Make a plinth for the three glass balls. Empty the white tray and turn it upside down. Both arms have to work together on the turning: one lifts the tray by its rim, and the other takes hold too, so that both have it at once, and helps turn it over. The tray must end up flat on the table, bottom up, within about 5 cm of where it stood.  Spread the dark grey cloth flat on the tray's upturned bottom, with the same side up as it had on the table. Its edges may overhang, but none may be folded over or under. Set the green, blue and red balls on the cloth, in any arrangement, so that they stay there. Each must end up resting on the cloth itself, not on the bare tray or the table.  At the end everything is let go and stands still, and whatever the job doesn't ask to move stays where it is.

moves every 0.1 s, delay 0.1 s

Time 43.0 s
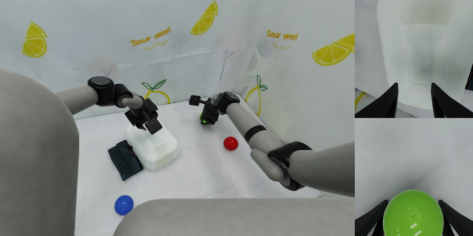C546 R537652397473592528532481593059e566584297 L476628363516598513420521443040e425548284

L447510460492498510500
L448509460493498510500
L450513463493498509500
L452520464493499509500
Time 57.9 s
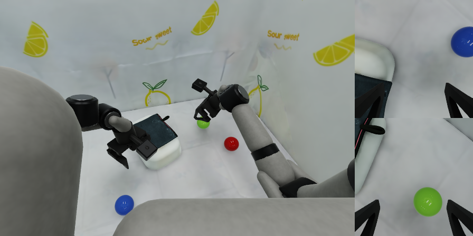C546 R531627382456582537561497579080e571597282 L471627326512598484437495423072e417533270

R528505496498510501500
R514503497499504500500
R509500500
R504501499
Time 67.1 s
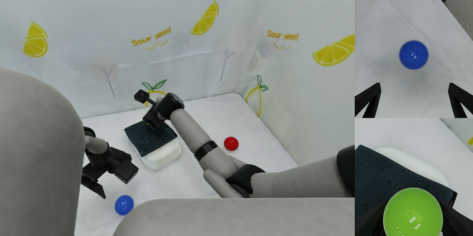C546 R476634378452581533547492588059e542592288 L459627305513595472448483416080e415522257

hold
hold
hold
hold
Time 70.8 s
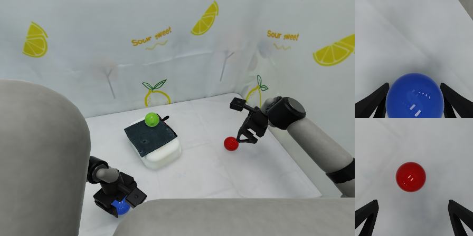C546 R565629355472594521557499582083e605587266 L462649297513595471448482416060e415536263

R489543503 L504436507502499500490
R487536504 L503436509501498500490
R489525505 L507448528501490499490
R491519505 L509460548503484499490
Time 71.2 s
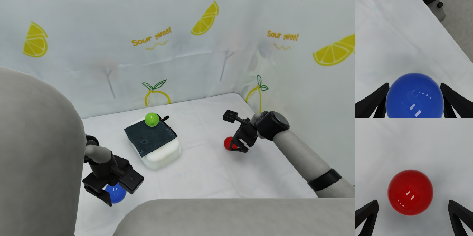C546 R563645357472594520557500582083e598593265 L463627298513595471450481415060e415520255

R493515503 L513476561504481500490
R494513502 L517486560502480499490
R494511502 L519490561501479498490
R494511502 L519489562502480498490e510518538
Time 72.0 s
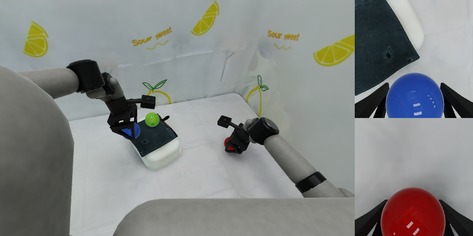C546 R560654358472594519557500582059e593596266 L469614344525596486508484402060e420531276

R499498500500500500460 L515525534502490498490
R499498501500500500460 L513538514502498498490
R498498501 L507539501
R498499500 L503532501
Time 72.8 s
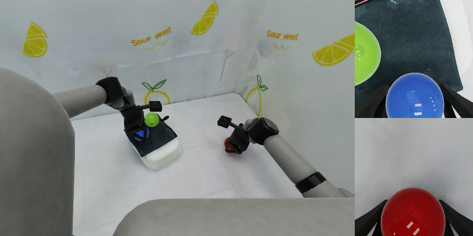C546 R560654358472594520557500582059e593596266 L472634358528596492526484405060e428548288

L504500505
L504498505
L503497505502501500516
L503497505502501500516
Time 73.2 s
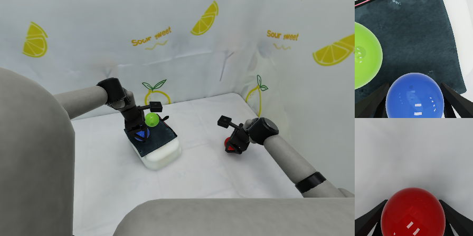C546 R560654358472594520557500582059e593596266 L473634359528596492526485405060e429549288

L503498504502501500514
L503498503
L502498502
L502498502
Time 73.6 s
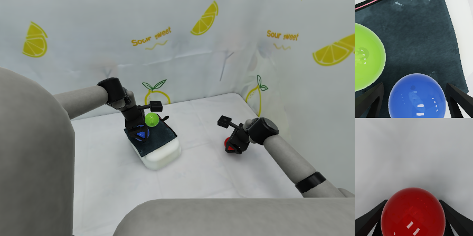C546 R560654358472594520557500582059e593596266 L473634360528596493525486404073e429549288

L501499501
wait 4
R498488500 L498489500
R495476501 L496479501
R488455504501499501490 L487463499
R487440509503498500490 L478452498
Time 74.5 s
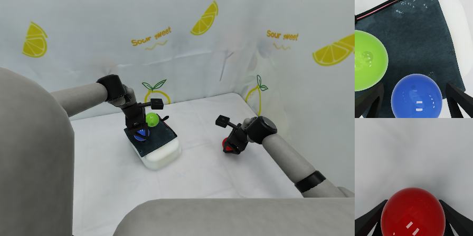C546 R556650356471594517557503582059e594595267 L473630360528596494523487404073e428546287

R468447511505495502490 L462461487
R451463510505493504490 L450475476
R438479505504491506490 L443488466
R434485506504491507490 L442493463497498500500
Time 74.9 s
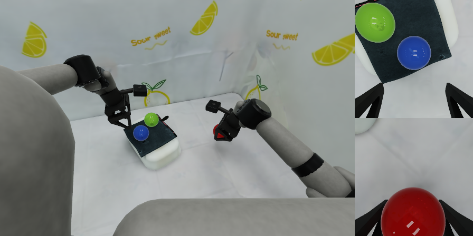C546 R541634358466592518551502586059e593591275 L459614357528596497523490403073e421534279

R437485510505492506490 L450494465497499500500
R437484512506492506490 L456495468497499500500
R434483511506491507490 L470496476
R433483510506491507490 L480498481
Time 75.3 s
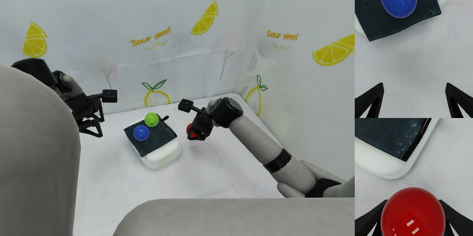C546 R515632358456588516540504591059e581593281 L440611346527596496524490403073e416525267

R439485509505492507490 L492501488
R443487509505492506490 L499503491
R461498508504495504490 L501502493
R474507506503497503490 L501502494
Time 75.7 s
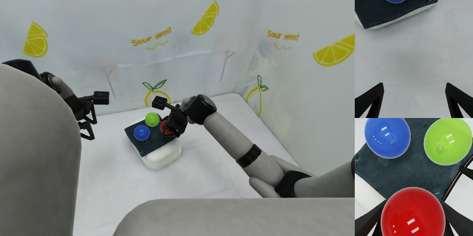C546 R492629360447584514530502595059e568594285 L436611344527596496524489404073e416523264

R489513504 L501501494
R496515503 L501502494
R501511505 L500501496
R500505505 L500500498
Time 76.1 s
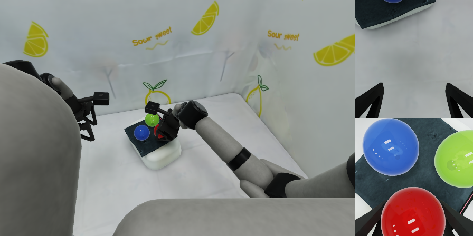C546 R487635360446583514527502596059e563595285 L437611343528596495524488404073e416523264

R500500505
R501498505
R502497505501500501516
R502497505501500501516
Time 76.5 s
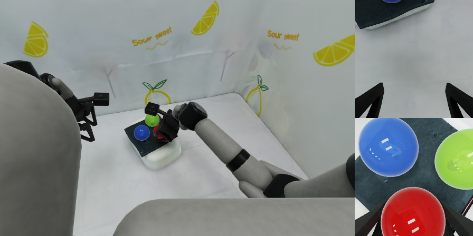C546 R487636361446583514527501596059e563596284 L437611343528596494524487404073e416523264

R502498504501501500514
R502499503
R501499503
R501499502
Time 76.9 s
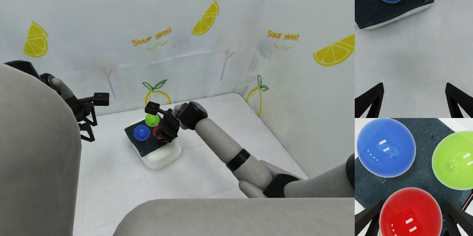C546 R487636361445582515527501596072e563596284 L437611343528596494524487404073e416523264

hold
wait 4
R505491499
R510482497
R521466496501499502500
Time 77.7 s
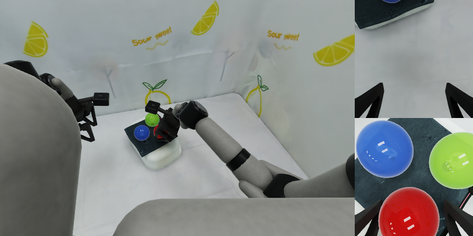C546 R487633362445582516528500596072e564595284 L437611343528596494524487404073e416523264

R531459496
R540468504501500505500
R544479511502500509500
R535493507501499508500
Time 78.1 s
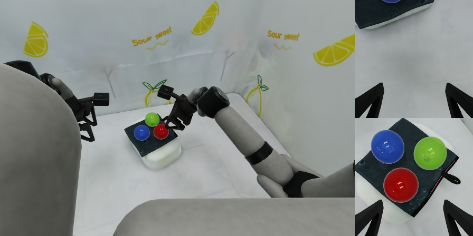C546 R500617365440577520529498596072e573594284 L437611343528596494524487404073e416523264

R520503497499498505500
R504502494498497503500
R502499497
R500500496
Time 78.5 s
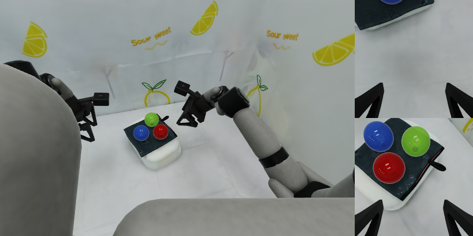C546 R508617366435573520529500596072e577596280 L437611343528596494524487404073e416523264

R500500496
R500500497
R500500497
R500500498
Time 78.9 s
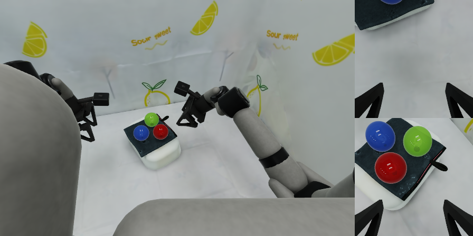C546 R507617366435573519528500596072e577596280 L437611343528596494524487404073e416523264

hold
hold
hold
hold
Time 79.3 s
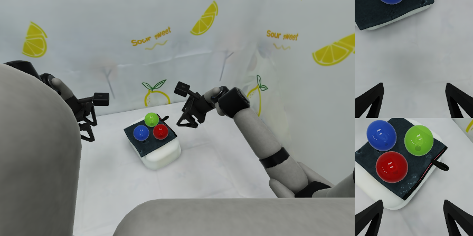C546 R507618365435574518528501596072e578596280 L437611343528596494524487404073e416523264

hold
hold
hold
hold
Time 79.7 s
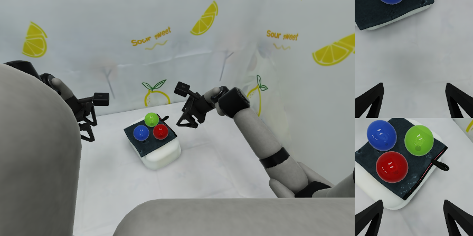C546 R507618365435574518528501596072e578596280 L437611343528596494524487404073e416523264

hold
hold
hold
hold
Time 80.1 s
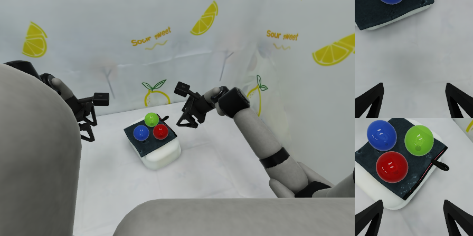C546 R507618365435574518528501596072e578596280 L437611343528596494524487404073e416523264

done
